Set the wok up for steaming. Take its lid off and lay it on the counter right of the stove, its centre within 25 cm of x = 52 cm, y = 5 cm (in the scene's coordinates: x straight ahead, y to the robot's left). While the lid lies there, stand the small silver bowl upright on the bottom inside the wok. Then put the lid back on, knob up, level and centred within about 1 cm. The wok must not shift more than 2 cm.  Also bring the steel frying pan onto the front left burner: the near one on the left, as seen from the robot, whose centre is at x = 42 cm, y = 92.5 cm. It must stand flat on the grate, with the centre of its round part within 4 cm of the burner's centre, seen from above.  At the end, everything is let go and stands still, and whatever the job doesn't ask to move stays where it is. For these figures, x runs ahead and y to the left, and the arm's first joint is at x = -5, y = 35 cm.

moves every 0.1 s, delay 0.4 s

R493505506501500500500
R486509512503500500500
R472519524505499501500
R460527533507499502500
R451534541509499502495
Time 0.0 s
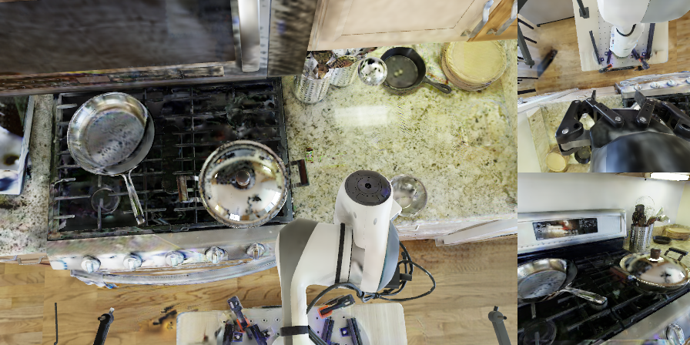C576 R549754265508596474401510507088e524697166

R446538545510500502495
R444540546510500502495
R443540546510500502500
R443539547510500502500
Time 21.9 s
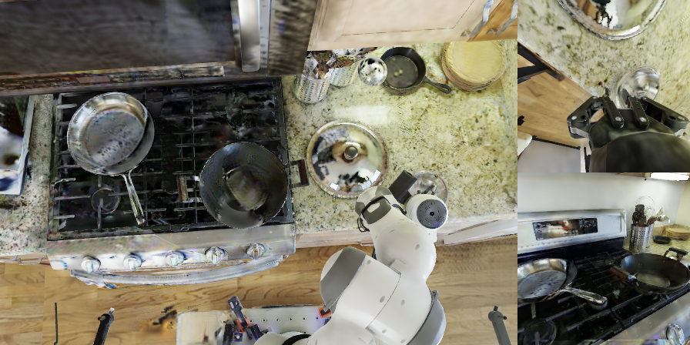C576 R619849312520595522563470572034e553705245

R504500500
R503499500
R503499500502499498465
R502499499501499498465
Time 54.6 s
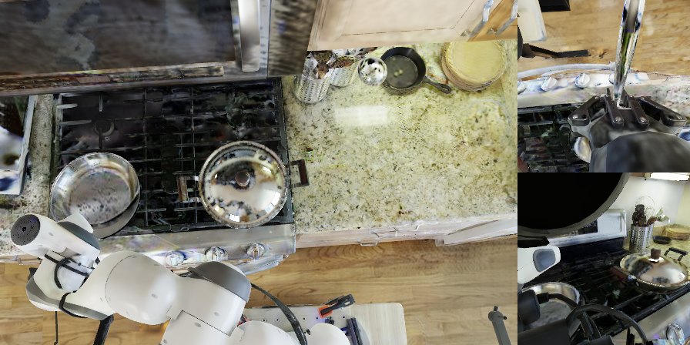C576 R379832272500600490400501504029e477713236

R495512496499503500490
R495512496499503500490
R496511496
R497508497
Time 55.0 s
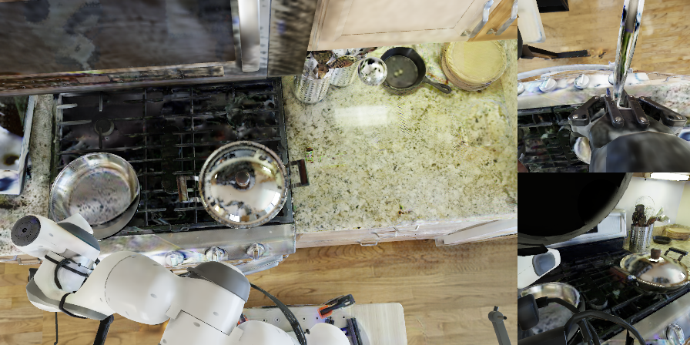C576 R378832271500600490400501505029e476713236

R498504499
hold
R500499502
R501499502
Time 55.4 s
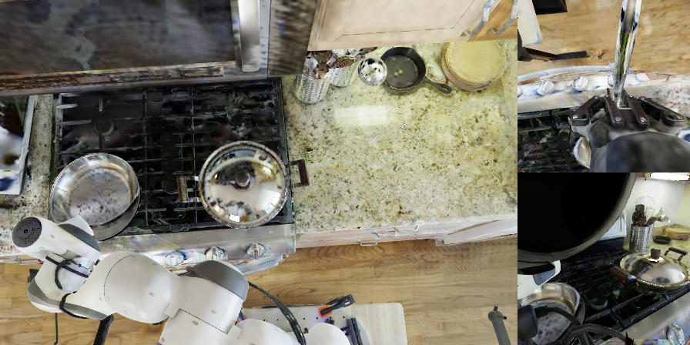C576 R377835270499599490400500508029e476714236

R501499502
R501499502
R502499502
R502499502
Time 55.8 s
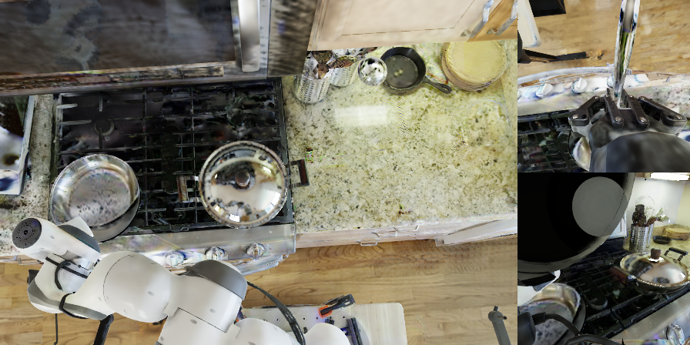C576 R377835270499599489400500508029e475714237

R502499502
R502499502
R501500502
R501500502500499500528
R501499502500500500528
R501499501500500500528
R501500500500500501520
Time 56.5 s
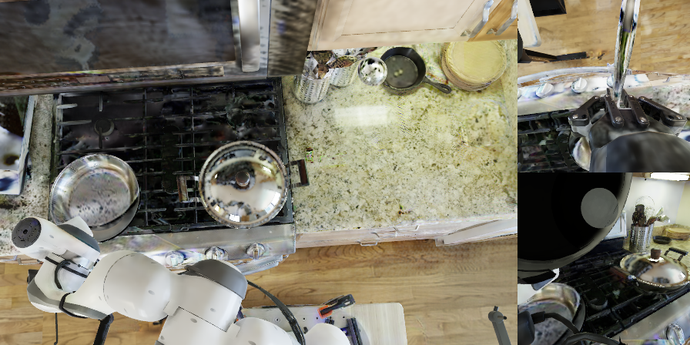C576 R377835270500599489400500508029e475715237

R501492500500499501514
R501483502500499500505
R501467505500500500507
R502454508500500500505
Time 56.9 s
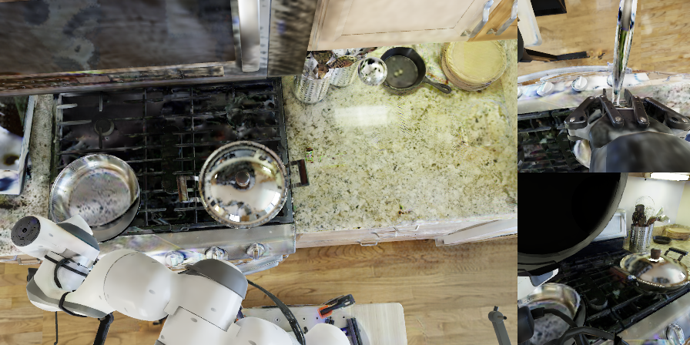C576 R377834271500599490400501508056e476714237

R502454507499500501508
R502459505
R502471501
R501481498
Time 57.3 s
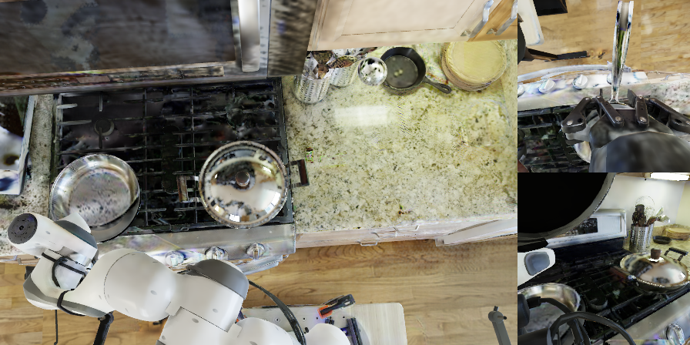C576 R377826274500600490400501508065e477713236

R500491495
R500496494
R499498494
R499498494
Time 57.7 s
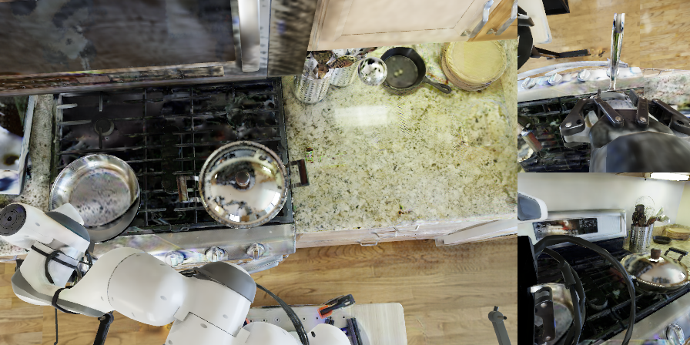C576 R377817276500600491400501507068e479710235

R499498494
R499498494
R500498495
R501498497
R501499498
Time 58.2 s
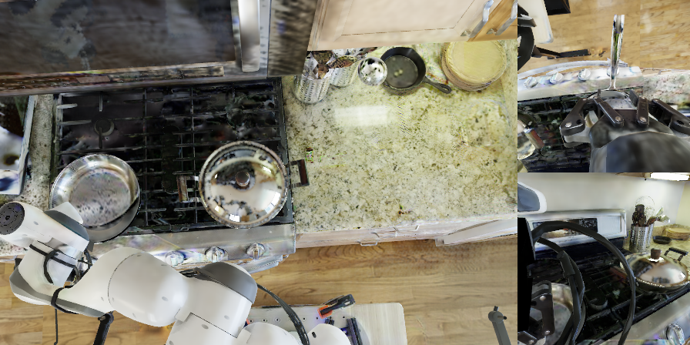C576 R377817276500600491400501507068e480710235

R502499499
R502500499
R502501499
R502501499
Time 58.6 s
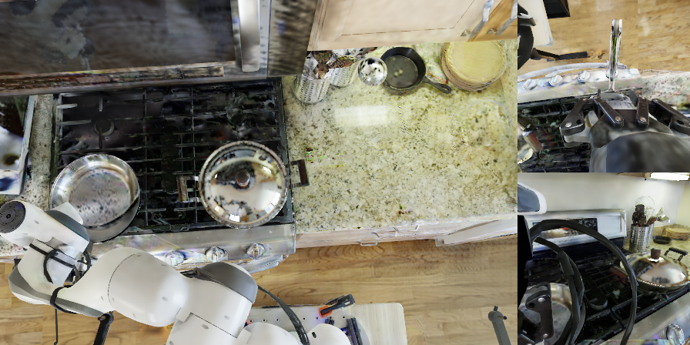C576 R377816275499599489400500507068e480710235

R502501499
hold
hold
hold
hold
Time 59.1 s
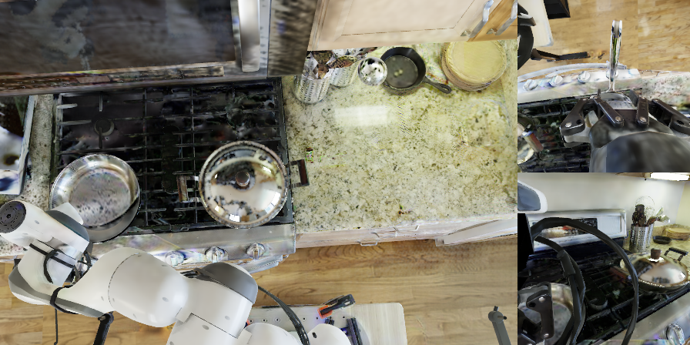C576 R377816275500599489400500507068e480710235

hold
hold
hold
hold
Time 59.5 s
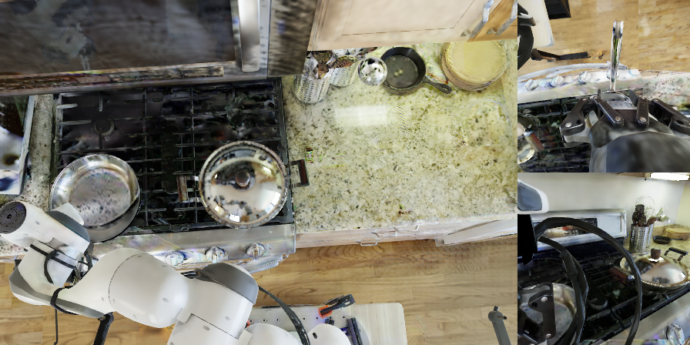C576 R378816274500599489400501507068e480709235

hold
hold
hold
hold
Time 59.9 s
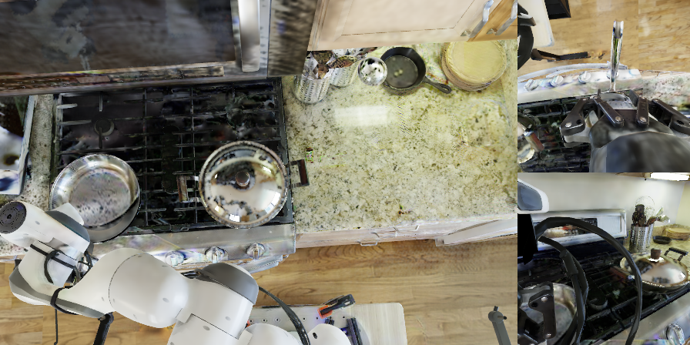C576 R378816275500599489400501507068e480709235

hold
hold
hold
hold
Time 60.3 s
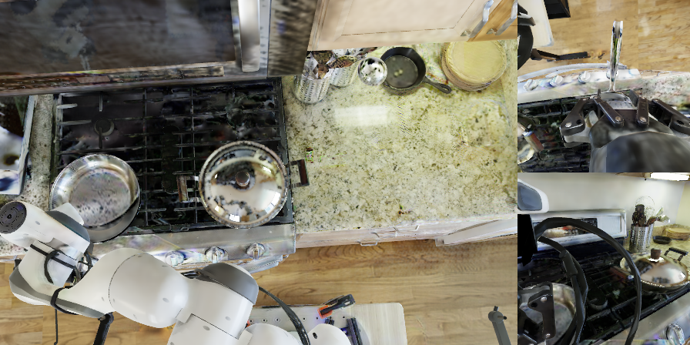C576 R377816275499599489400500507068e480709235

done
